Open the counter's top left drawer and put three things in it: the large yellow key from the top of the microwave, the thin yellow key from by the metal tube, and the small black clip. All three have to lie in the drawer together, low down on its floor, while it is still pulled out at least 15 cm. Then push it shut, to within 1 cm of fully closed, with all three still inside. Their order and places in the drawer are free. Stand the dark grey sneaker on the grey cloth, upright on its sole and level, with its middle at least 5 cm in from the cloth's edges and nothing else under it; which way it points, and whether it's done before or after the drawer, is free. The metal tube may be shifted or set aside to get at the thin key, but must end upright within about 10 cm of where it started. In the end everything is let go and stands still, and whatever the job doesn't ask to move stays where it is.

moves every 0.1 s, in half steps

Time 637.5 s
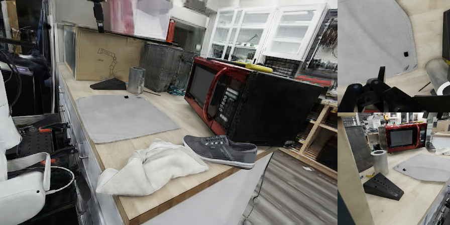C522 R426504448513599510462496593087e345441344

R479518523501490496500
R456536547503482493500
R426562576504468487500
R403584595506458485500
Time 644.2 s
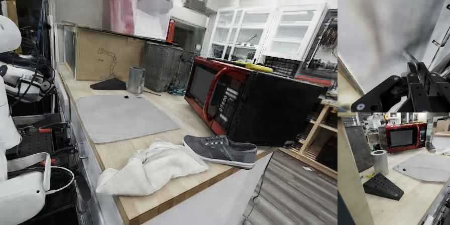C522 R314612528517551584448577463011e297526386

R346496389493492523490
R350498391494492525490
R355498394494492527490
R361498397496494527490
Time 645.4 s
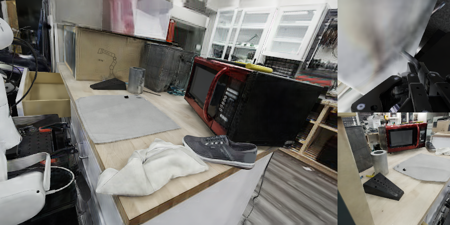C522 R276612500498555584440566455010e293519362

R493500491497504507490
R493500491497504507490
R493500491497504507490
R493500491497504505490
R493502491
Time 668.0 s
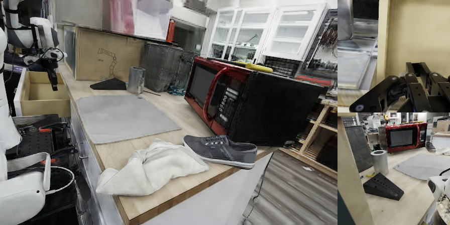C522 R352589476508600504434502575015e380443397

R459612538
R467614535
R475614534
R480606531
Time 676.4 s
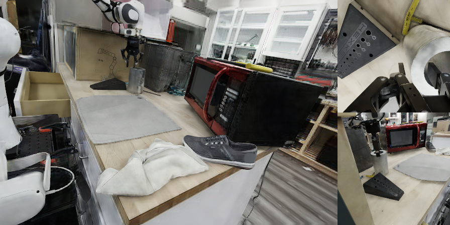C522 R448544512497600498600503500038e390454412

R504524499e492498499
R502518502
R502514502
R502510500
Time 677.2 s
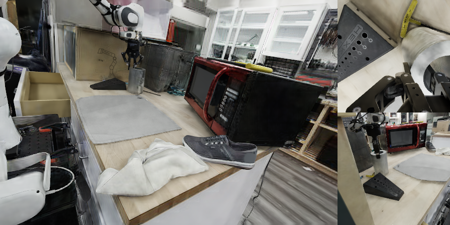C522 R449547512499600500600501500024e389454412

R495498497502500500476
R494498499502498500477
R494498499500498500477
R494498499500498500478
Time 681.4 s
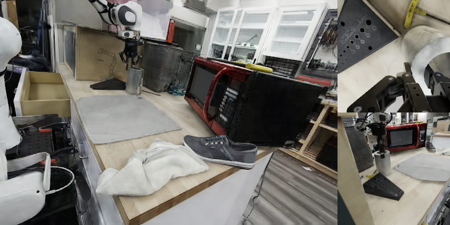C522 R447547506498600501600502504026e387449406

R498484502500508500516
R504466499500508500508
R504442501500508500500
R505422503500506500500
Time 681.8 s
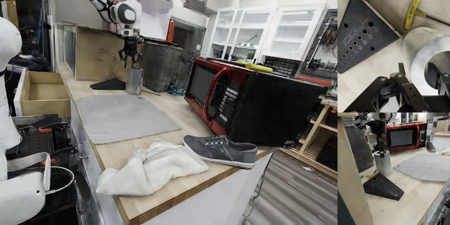C522 R446543507498600503600502503038e387448405

R511416535505512495500
R520416568513518490500
R524450597518524487500
R527482617522526487500
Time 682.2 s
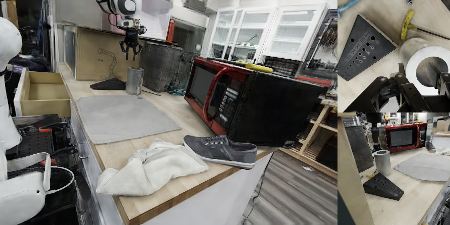C522 R447532514502599511600499497038e387448404

R529512613520524487500
R530530605517520491500
R524528577512516496500
R520518554508512499500e497536547
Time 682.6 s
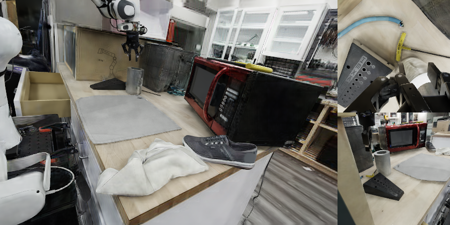C522 R449534525507598518599494490038e386451409

R516506538504510499500e495528535
R514498528504508499500
R514498526502506500500
R514500524
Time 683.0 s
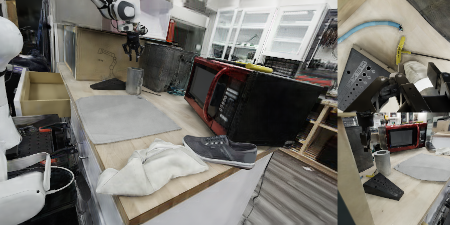C522 R450534527508598520599495488038e386452411

R513502520
R506502515
R501502508
hold
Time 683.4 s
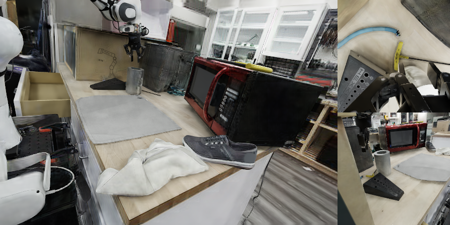C522 R451535530509598520599494486038e386455414

R497496494
R497496492
R499496492
R497498494
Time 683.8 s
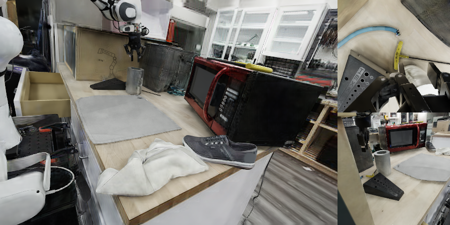C522 R451535530508598519599494486038e386455414

R497498494
R497498496
R497498496
R497498496
R497498496
R497498496
R497498496
R497500496
R497500496
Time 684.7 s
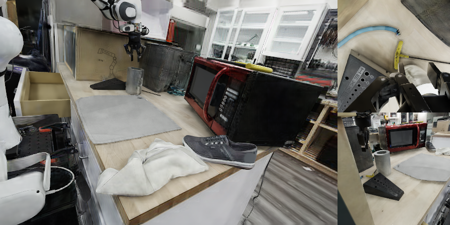C522 R451534529508598519599494486038e386455414

R497502496
R497504496
R497504496
hold
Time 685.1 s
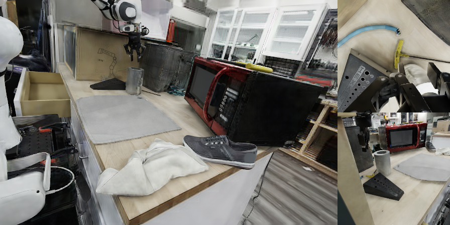C522 R451535529508598519599495486038e386455414

hold
hold
hold
hold
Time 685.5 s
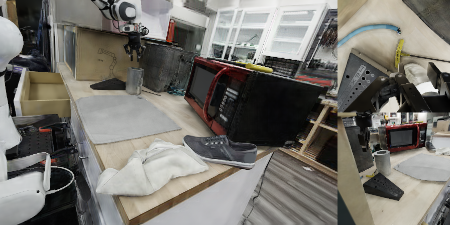C522 R451535529508598519599495486038e386454413

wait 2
R503500504
R489514510503508510500
R478528517507516521500
R472554528508520529500
R474576540507522533500
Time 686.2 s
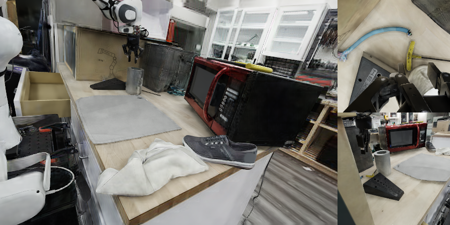C522 R446538530498597522598506481038e387455414

R485598547506516527500
R494610553505508519500e516570564
R511616559505498505500e510578569
R522616564503490495500
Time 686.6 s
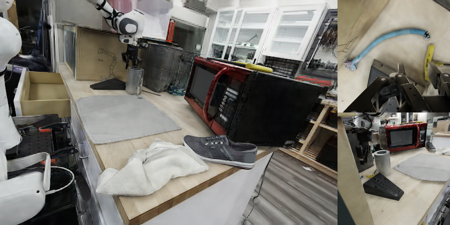C522 R442553534487596525596518477038e389461420

R536616555497490480500
R543614546492492473500
R546600526485502466500
R549586505478510461500
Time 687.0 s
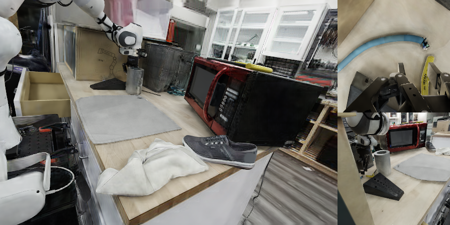C522 R446569537496598521597509478038e388470427

R544566500479514465500
R538550500483514470500e452562543
R533538507489510477500e457560539
R530532512493508483500
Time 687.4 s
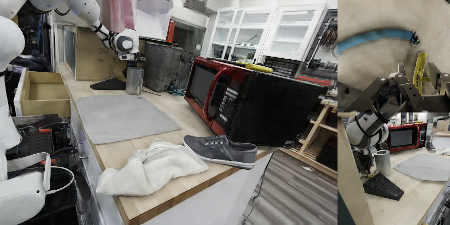C522 R449577534508599513596496472038e383475431

R521528517496504488500
R517524520497504490500
R512514512499502492462e475536520
R507504507499502494462e468526515
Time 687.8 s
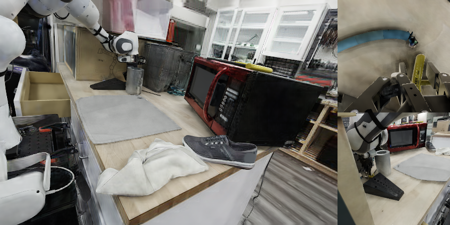C522 R451579534510599512595494469029e381478433

R503502506499500494466
R499504504497496494476
R500506502497496496486
R503506504497496496487
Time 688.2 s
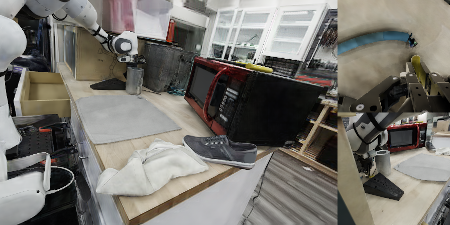C522 R450579534511599512595493468013e378479434

R503506504497496496487e485520510
R503506504497496496490
R501506504495496497490
R499506504
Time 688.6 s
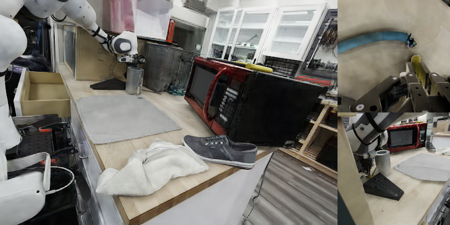C522 R451579534512598512595492469013e376480434

R499506504
R501506504
R501504504
R501504504
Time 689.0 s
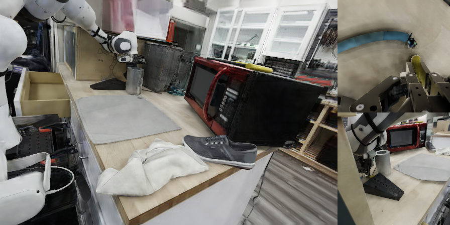C522 R451579534513599510595491470013e376481435

R501504504
R500504502
R500504502
R500504502
R496480503505502503490
R492456503505502505490
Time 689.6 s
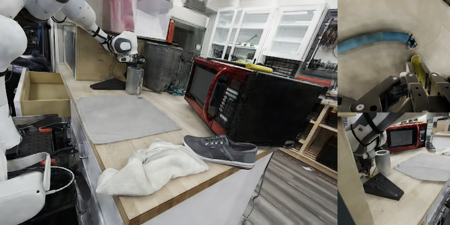C522 R451579535513599510595491470013e376481434

R485422508514502514490
R480388513526504523490
R473358508530504528490
R469342494533502532490e506392432
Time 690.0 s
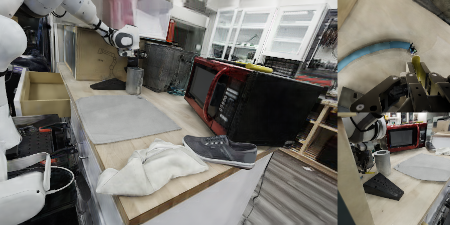C522 R449570539507598518595499469013e377477433

R464338475526500524490e495386424
R462342459519498517490
R458346452511498508490
R456346448507496505490
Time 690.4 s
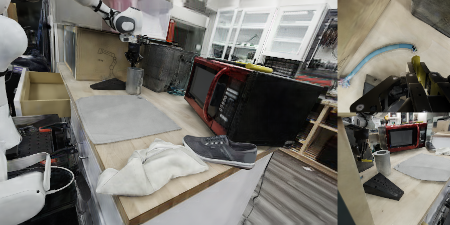C522 R447544538499595530595510470013e376464424

R446344421502478502490
R438342398498462502490
R417360365498440500490
R399382339498422502490
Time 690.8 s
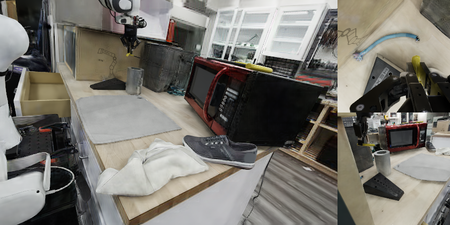C522 R441524531497596529599508485013e374453414

R378424318500412502490
R363460308501404504490
R350502306503404506490
R344530307507404507490
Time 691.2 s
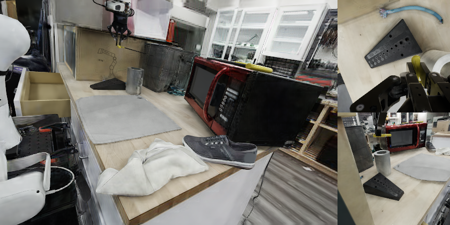C522 R428514508489597522596505528013e378439388

R342556317511408506490
R341566329517410506490
R341578343521416503490e585516295
R347586353525418502490e568526316
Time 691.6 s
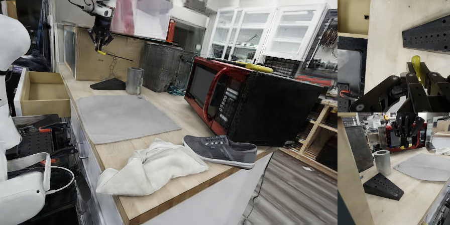C522 R406527481477597512571508570013e392436360

R355594364526422498490
R362600371526424496490
R361606381527426494490
R361608391527426492490
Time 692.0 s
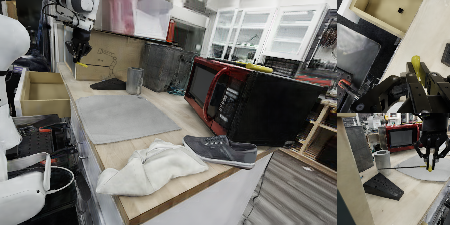C522 R387544463474596508540504591013e397438346

R352612415531422489490
R345614436530418485490
R338610482531416479490e480482570
R337606520532416473490e434468631
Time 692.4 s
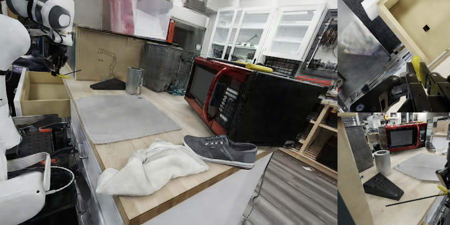C522 R365561454476597509502491600013e397439349

R355600570529422465490
R370600604525430462490
R401590612519446465490
R428580614516458469490
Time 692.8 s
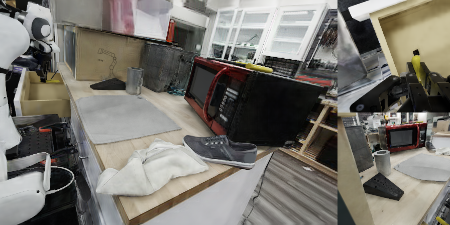C522 R346574464487598512469484594013e379435372

R449576605515470476490
R459572595513474480490
R462576584512478484490
R462582574510482486490
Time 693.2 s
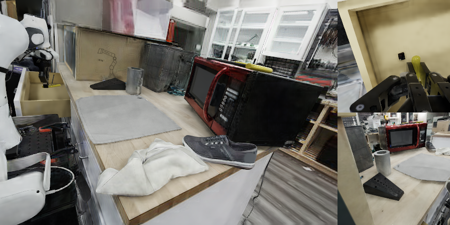C522 R340586476494599515457484589013e356441388

R469590567510486488490
R475594562509488491490
R482596559507490495490e462572597
R484596557508492497490e478572596
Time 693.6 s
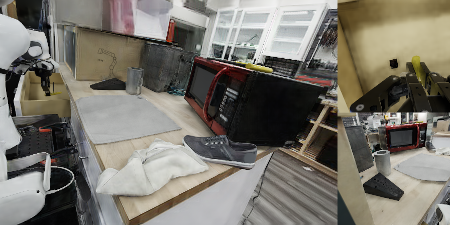C522 R337601483498599515453486587013e345451402

R489584552508494499490
R491574548508496501490
R490556540508496501490
R487540534508496503490
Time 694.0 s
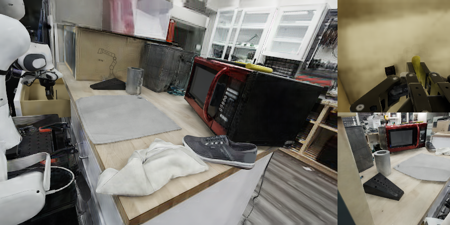C522 R338615488499599515452486587013e344461413

R486526530508496503490
R486516526508496503490
R487502522508496503490
R487492518508496503490
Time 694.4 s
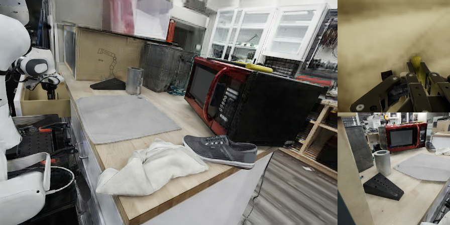C522 R339620490499599515453486587013e344465418

R484484513508496501490
R485484510508496501490
R485484508508496501490
R485484508506496501490
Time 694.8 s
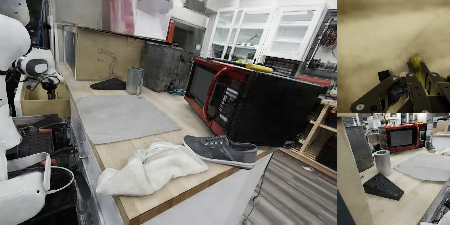C522 R338619491498599517452485587013e344466418

R487486506506496501490
R492488503
R496490501
R501492496
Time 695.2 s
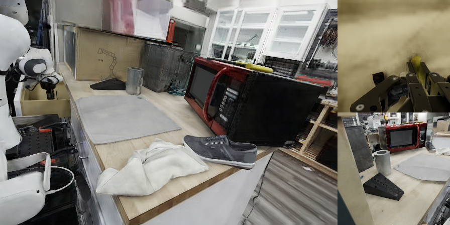C522 R336619492498598519451482585013e344466418

R503492495
R503494495
R503494493
R501494494
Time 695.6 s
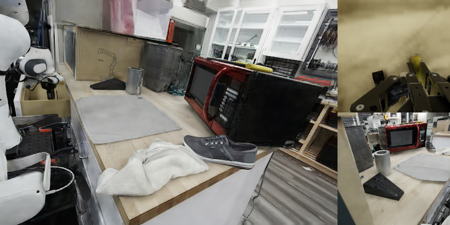C522 R337618492498598519451482585013e345465418

R501496492
R499496494
R499498496
hold
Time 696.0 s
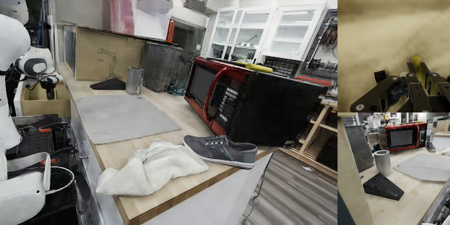C522 R337618492498598519451482585013e345465417

hold
hold
hold
R500502500500500500514
R500502500500500500513
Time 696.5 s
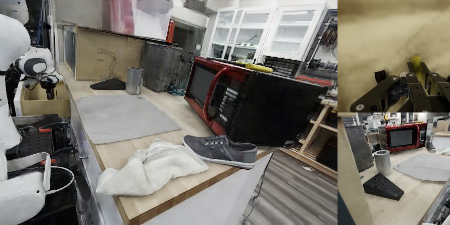C522 R337617491498598519451482585017e345464417

R500480498500500500513
R499460494
R502428486
R507404477
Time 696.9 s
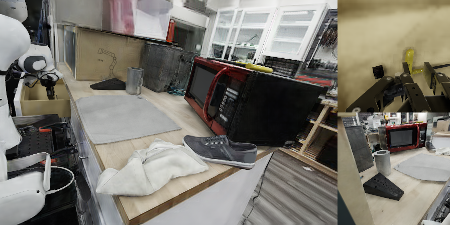C522 R337612492498598521451481585026e346461414

R518376457496500503500
R530356443497504507500
R557350423498506512500
R582350409499508518500
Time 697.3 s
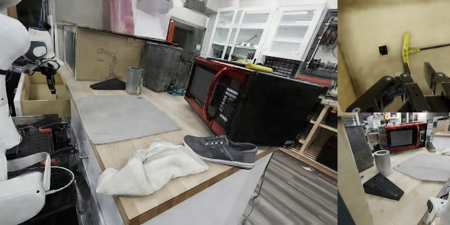C522 R343594488496597522452479585026e352448400

R606368395500508524540
R619382391502506530540
R632400392505506534540
R634410395505506536540
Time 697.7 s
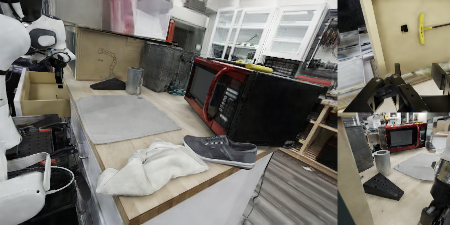C522 R364578474487596524458472587053e371437380

R635420401508508537539
R632424406508508539530
R634430409510510537520e572508328
R637432415509510533511e543514342
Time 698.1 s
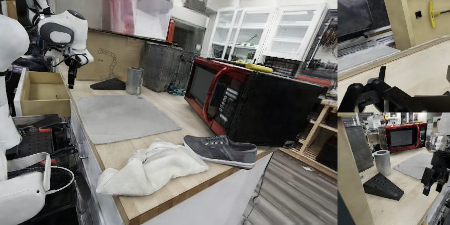C522 R387570460473592527468465588087e386435358

R642438418506512527500
R648444422503512522500
R652450421498516514500
R657454424495518507500
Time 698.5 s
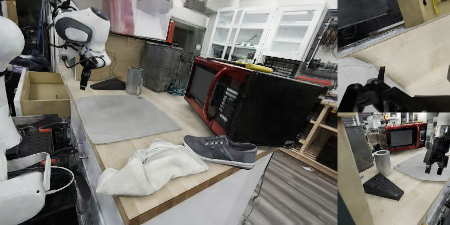C522 R409563446466589531478461589087e386437341

R665456423487524492500
R668460419479528479500
R669464412471534468500
R664464409468538460500
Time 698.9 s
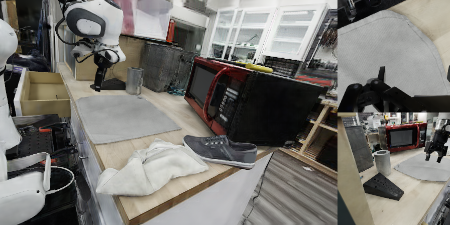C522 R433559433481595526486471595087e380438337

R662464405472538460500
R662462403476538459500
R663462401481534464500e466490533
R666462403485532470500e484488543
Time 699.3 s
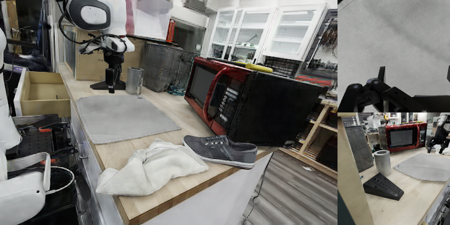C522 R452556419501599517495483598087e372437337

R670464402488528475500
R673468402491526479500
R678474403491522483500
R681478400492520487500
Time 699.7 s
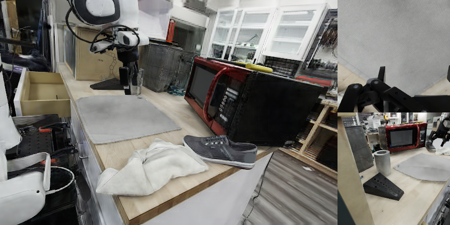C522 R476549402515598514508485599087e372436341

R687482398490518489500
R689482397491516491500
R692486401493514493500
R694486403493514495500
